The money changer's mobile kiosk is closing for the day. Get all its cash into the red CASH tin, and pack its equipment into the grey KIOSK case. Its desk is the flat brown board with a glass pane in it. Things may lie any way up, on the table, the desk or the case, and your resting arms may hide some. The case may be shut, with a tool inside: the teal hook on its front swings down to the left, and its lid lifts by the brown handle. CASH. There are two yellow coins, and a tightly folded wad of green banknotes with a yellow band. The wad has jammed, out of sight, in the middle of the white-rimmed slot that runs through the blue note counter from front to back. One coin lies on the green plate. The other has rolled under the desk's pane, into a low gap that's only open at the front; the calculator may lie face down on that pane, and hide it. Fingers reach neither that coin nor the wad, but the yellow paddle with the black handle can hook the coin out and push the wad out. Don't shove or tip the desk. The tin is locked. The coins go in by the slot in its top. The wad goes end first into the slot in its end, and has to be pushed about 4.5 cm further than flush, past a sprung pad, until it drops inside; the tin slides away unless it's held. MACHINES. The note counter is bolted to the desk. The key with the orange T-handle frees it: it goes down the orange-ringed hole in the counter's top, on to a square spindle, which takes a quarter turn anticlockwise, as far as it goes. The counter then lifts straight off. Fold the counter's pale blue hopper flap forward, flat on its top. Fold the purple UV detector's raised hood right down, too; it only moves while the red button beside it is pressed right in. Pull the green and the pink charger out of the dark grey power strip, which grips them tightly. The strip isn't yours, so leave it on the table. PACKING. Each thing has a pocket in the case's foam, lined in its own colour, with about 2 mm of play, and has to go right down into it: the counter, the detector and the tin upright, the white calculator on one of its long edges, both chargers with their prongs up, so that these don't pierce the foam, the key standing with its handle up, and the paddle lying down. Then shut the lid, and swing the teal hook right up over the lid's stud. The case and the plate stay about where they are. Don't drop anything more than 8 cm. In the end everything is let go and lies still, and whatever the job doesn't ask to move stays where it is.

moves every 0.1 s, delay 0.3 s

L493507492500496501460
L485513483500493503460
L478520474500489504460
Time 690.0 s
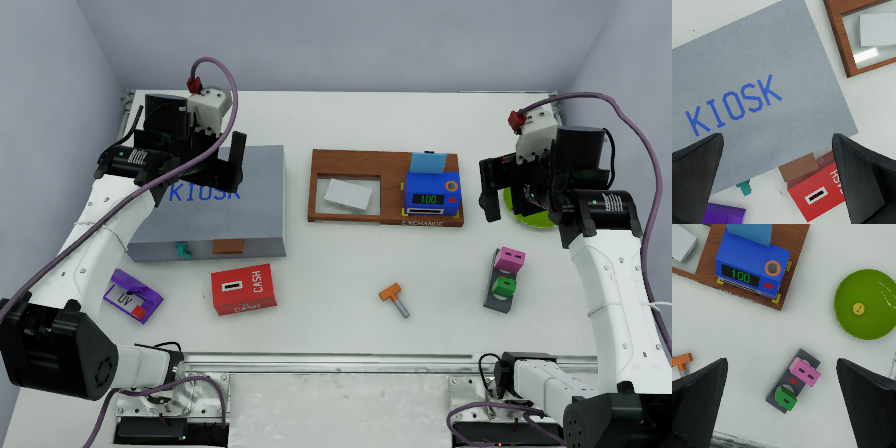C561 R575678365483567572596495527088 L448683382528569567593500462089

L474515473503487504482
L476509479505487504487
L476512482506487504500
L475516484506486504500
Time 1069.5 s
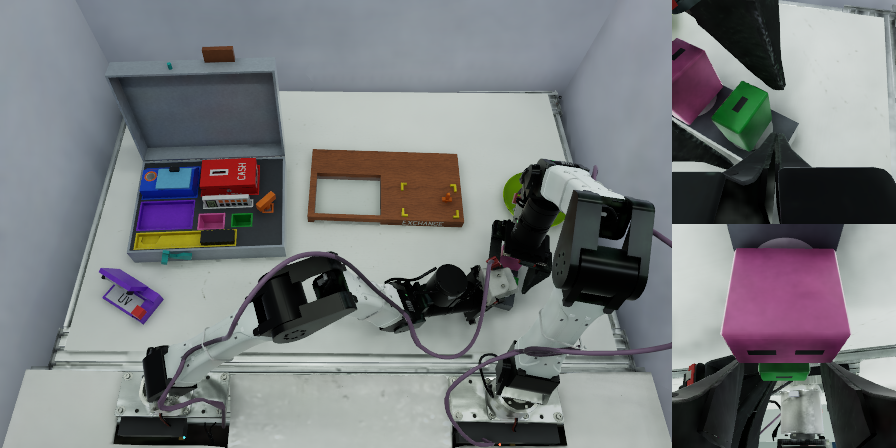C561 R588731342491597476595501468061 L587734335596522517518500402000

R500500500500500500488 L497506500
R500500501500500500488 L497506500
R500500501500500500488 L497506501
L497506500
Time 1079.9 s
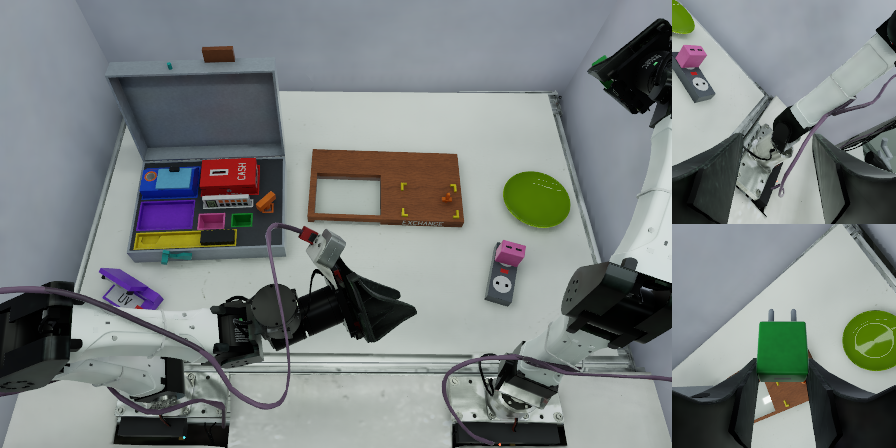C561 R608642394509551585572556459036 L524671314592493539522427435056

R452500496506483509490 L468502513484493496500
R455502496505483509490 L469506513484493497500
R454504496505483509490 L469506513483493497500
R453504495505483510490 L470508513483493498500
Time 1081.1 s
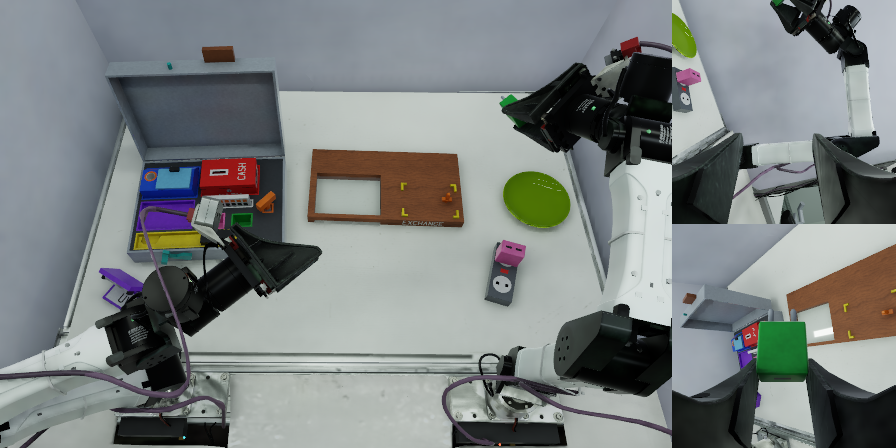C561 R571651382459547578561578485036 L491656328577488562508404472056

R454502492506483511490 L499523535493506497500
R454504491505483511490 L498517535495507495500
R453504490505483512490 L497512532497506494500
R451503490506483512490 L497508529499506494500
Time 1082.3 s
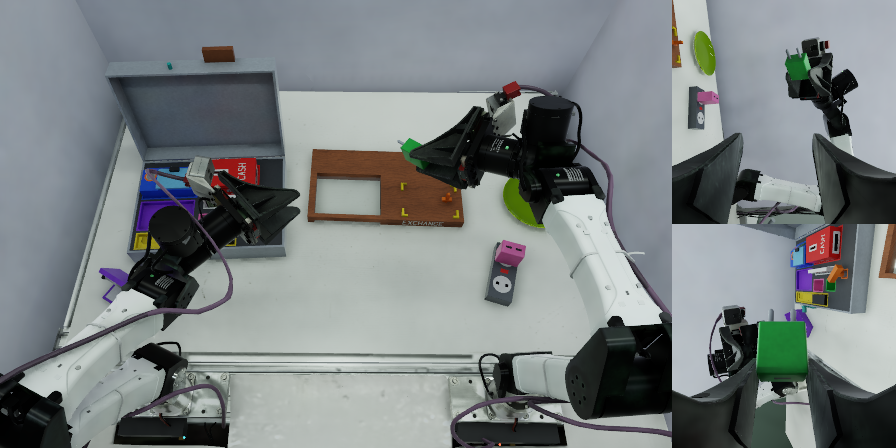C561 R531662369418528550533594502036 L485667355575496565503401490056

R454507489505484514490 L500504502
R456507489504485513490 L500503502
R456506488505485513490 L499502501
R459503488505486513490
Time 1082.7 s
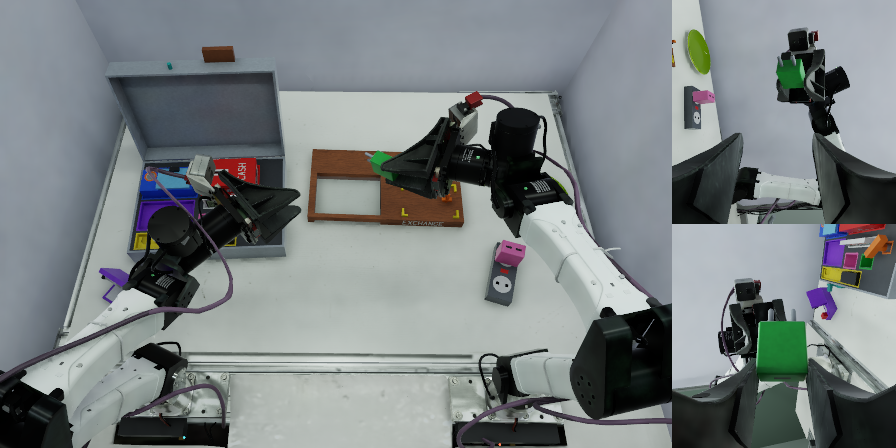C561 R518664365409517537521598506036 L485667355577493564502401488056

R463502489506488513490
R468502490505490511490
R479500493506493508490
R483498494506495507490
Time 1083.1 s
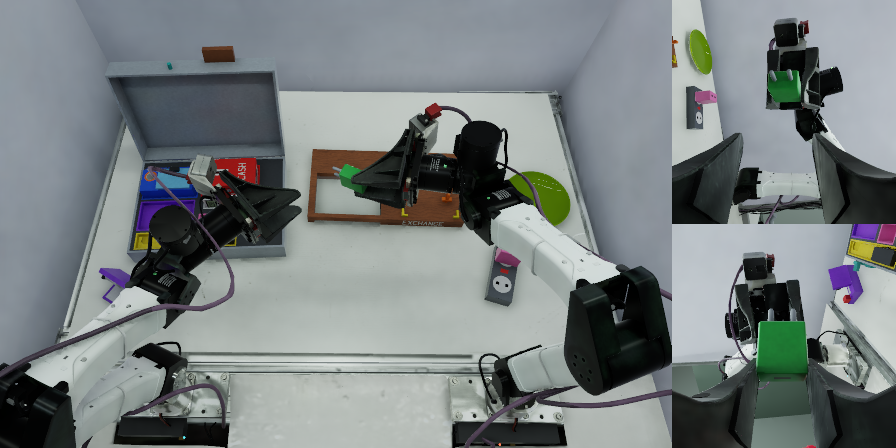C561 R506668361403508523510599506036 L485667355577494564502401488056

R484500494506495507490
R483504493504495506490
R483508493503495505490
R486507494503496504490
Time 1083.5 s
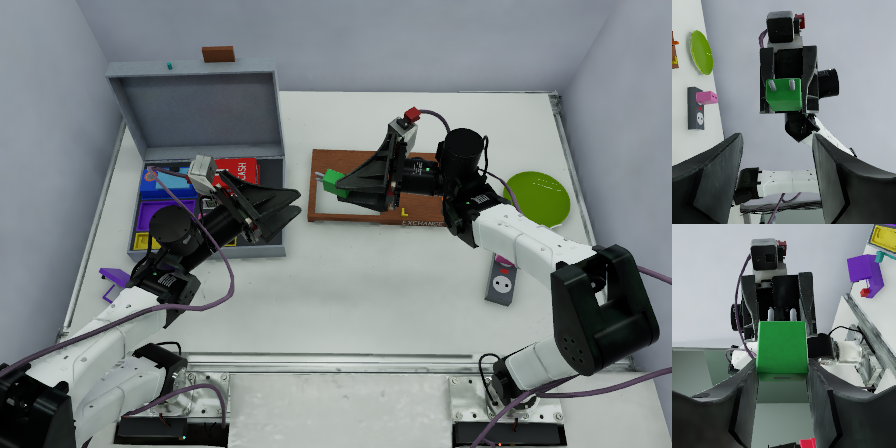C561 R501667360402501518503600509036 L485668355577494564502401487056

R487505494504496504490
R487505494503496504490
R486506494503496504490
R489506495503497503490
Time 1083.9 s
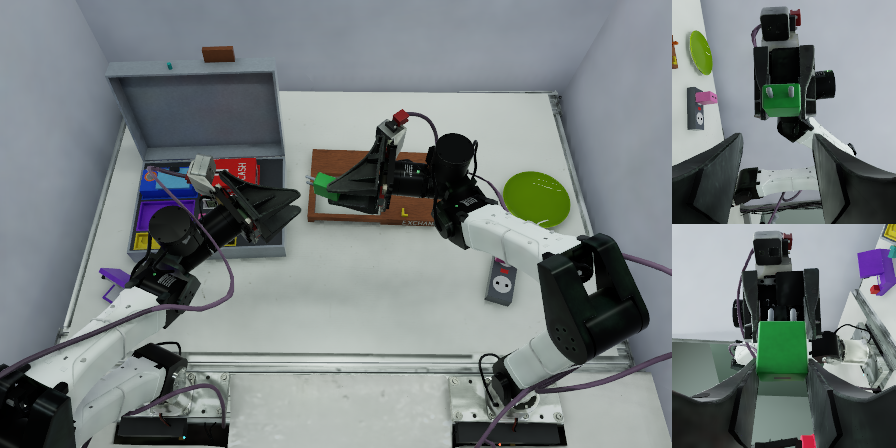C561 R498668359401498514499600508036 L485667355577493564502401487056

R492504497503498503490
R494503498504499502490
R495504498504500502490
R495505498503500502490
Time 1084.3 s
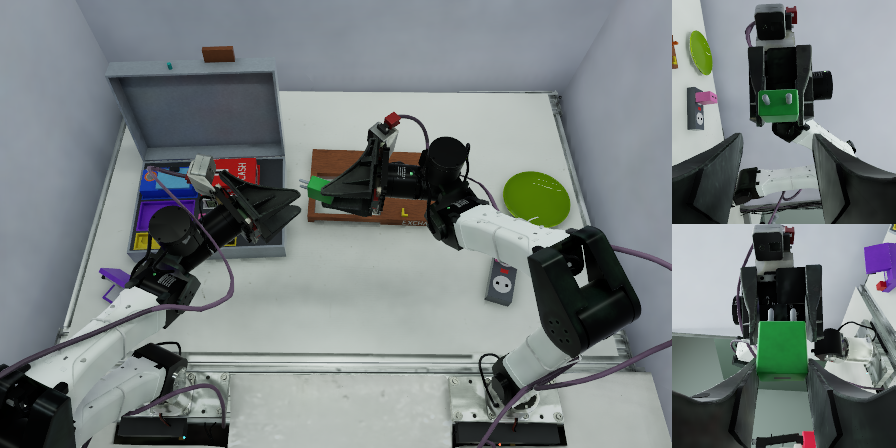C561 R495668358401496511497600508036 L485667355577493564502401487056

R495505498503500501490
R495505498
R497504499
R499502501
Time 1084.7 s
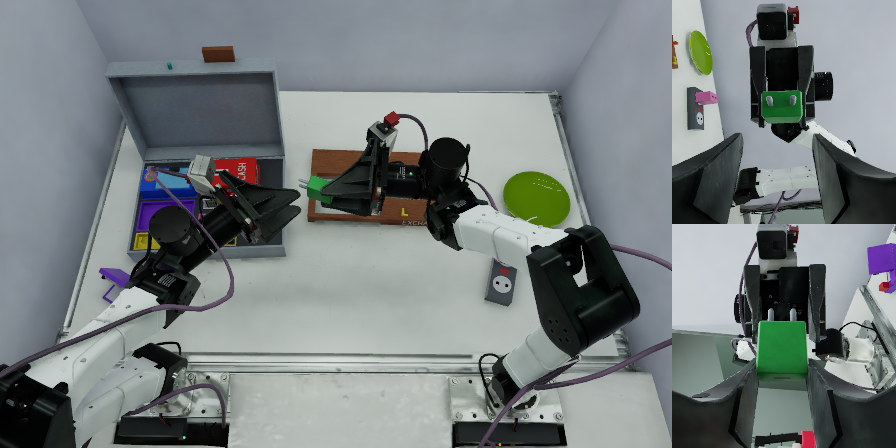C561 R495668357401495510496599509036 L485667355577494564502401487056

R500501502
R500501502
hold
hold
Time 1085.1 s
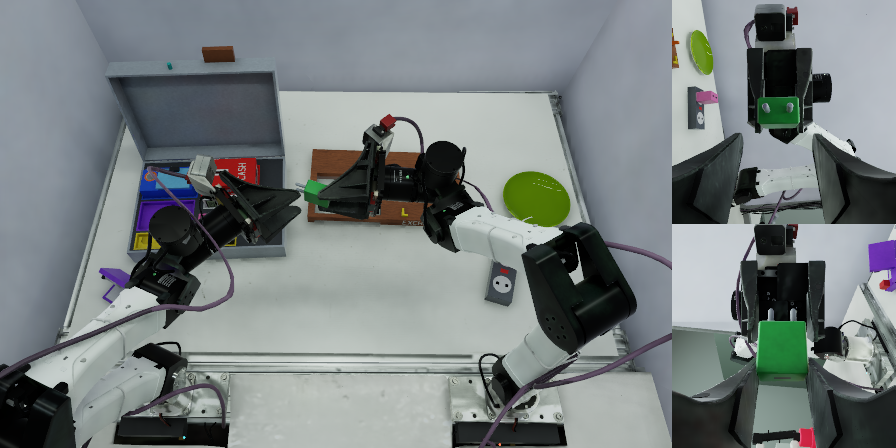C561 R494669356401494509495599510036 L485668355577494564503401487056

hold
hold
hold
hold
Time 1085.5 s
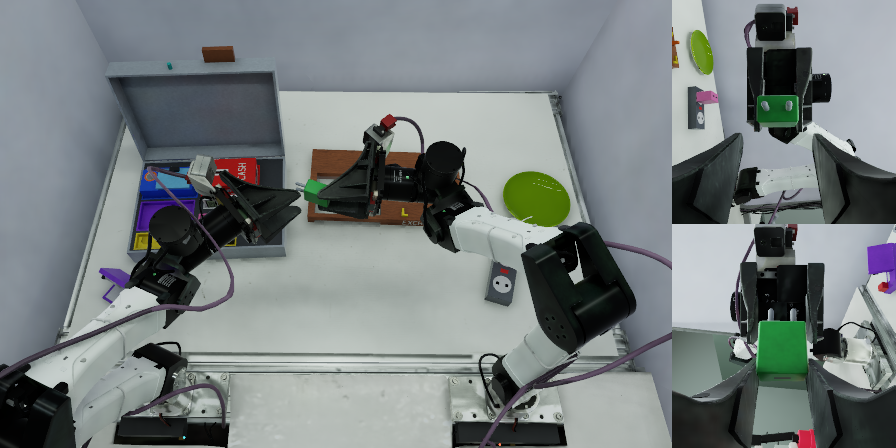C561 R494669357401494510495599511036 L485668355577494564503401487056

L503500501
L507500503499501500500
L510499506
L512498510
L511492508
L511485508503500498500
L510480507505500497500
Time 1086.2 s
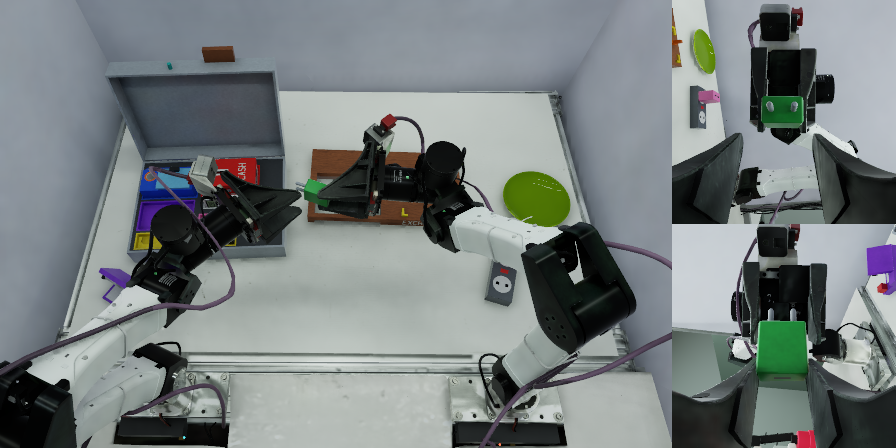C561 R494669357401494510495599511036 L486670356577497564504401491056

L512477507507500496500
L511479506506501496500
R500500496 L512479506506501497500
R499500494500497500490 L513479505506501497500
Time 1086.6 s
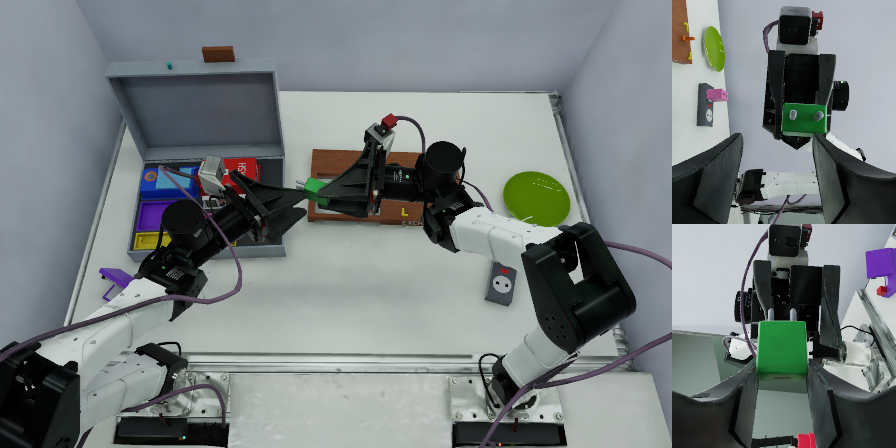C561 R494669358401494513495599511036 L488673358577500564506400494056

R498500493500497500490 L513479505505502497500
R497500492500496500490 L512479503506502497500
R497500491500495500490 L511479501506502497500
R496500489500495500490 L511479500506502497500
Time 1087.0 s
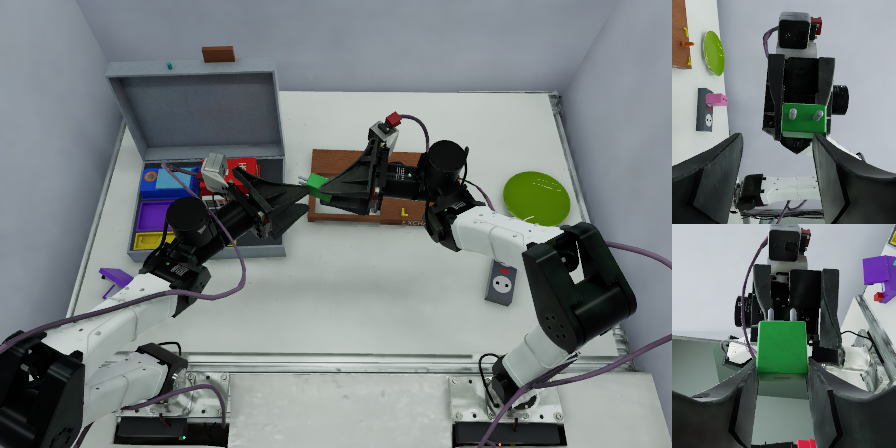C561 R495669360401494515496599511036 L489673360576500565506400494056

R496500489500495500490 L511479500506503497500
R496500489500495500490 L510479500506503497467
R496500489500495500490 L510479499506503497467
R496500489500494500490 L510481499505503497476
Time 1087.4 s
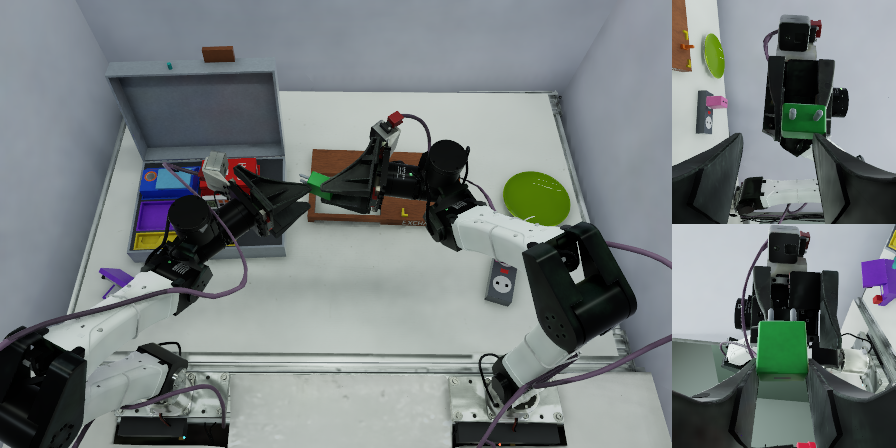C561 R495669360401494516496599511036 L489673361575500566506400494056

R497499490501495500490 L506486502503501498500
R497499491501495500490 L504486503503500498500
R498499491500495500490 L502486504503499498500
R498499491500495500490 L500488505503498498500
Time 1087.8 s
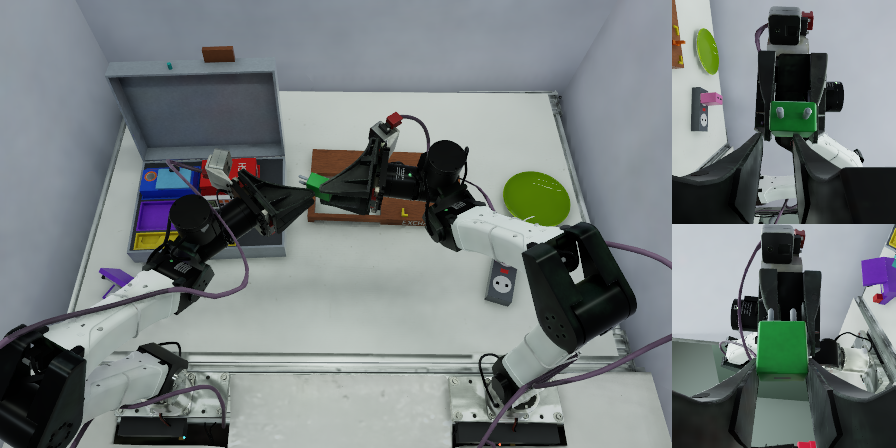C561 R495670360401494515496599510036 L491671359578498562504400492024

R498500492500496500490 L498490506503497498500
R498500492500496500490 L497491506502496498500
R498500492500496500490 L497491506502496498500
R498500492500496500490 L497491506502496498500
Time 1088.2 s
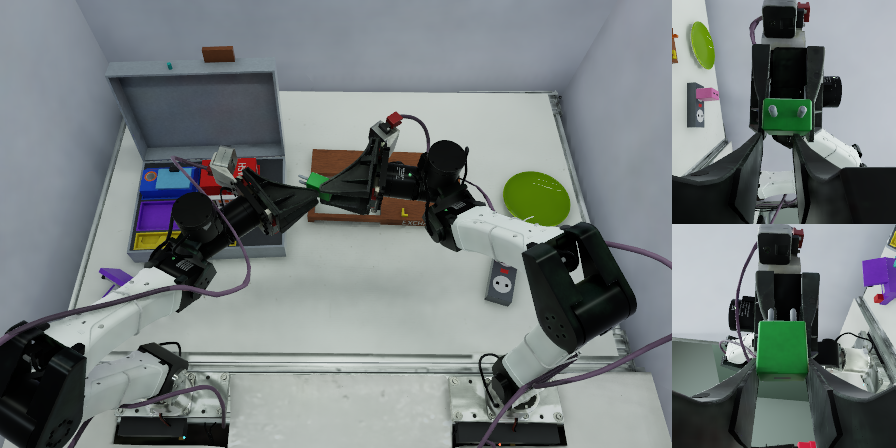C561 R495669360401494515496599511036 L492670359579497561504401491024

R498500492500496500490 L497492506502496498500
R498500492501496500490 L497492506502496498500
R498501492501496500490 L497492506502496498500
R498501492501496500490 L497492506502496498500
R498501492500496500490 L496492506502496498500
R498501492500496500490 L496493506502496498500
R498501492500496500490 L497493506502496498500
R498501492500496500490 L496493506502496498500
R498501492500496499490 L496493506502496498500
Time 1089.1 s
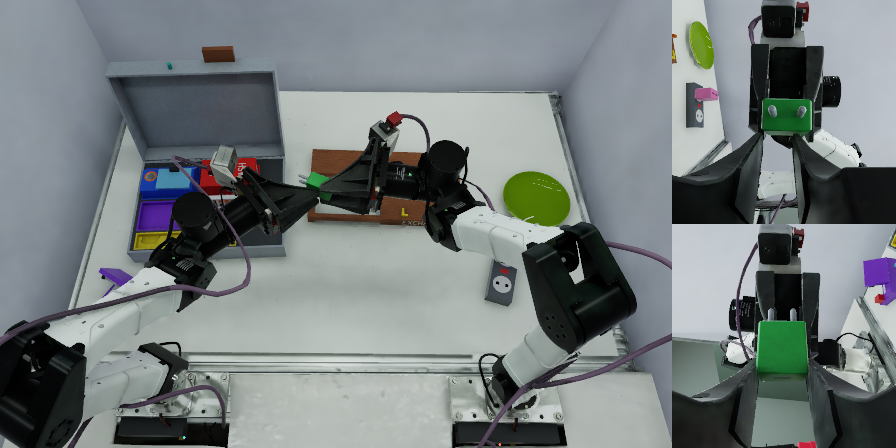C561 R495669360401494515495599511036 L492669359580497561503401490024

R498502492500496499490 L496494506502496499500
R498502492500496499490 L497494506501496499500
R498502492500496499490 L497494506501496499500
R498502492500496499490 L497494506501496499500
R498502492500496499490 L497494506501496499500
R498502492500496499490 L496494506501496499500
R498502492500496499490 L496494506501496499500
R498502492500496499490 L496494506501496499533
R498502492500496499490 L497494506501496499533
R498503492500496499490 L497494506501496499524
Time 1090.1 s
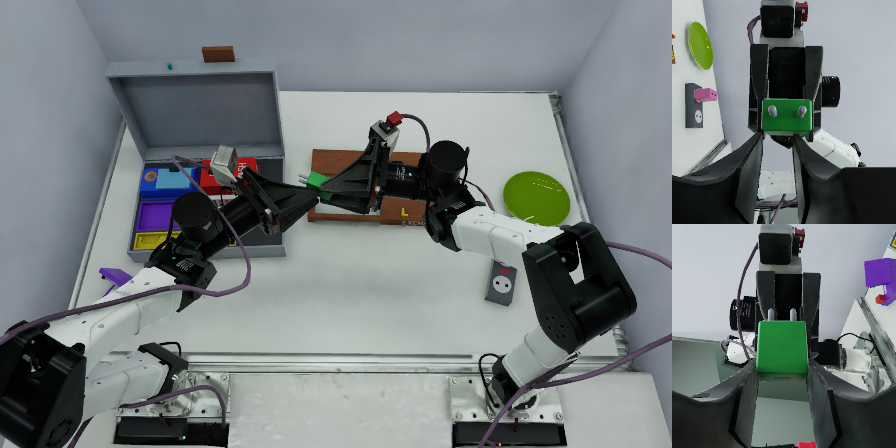C561 R495669360401493515495599511036 L493669359580496561503401490024

R500502499 L498498502
R507501520499509500490 L501510494498503501500
R508500527499512500490 L503515492497505502500
R507499525499512501490 L503514491497505502500
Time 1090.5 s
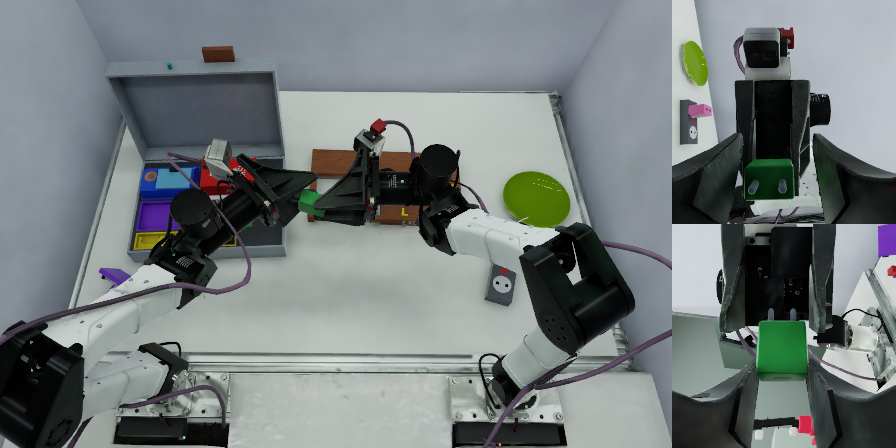C561 R492669350400494498494599511036 L491664362574491566501401486056

R503499519500510501490 L502515491497505502500
R500498514500508501490 L501512491497505502500
R499499509500505501490 L499509491498505502500
R499499505 L498506490498504501500
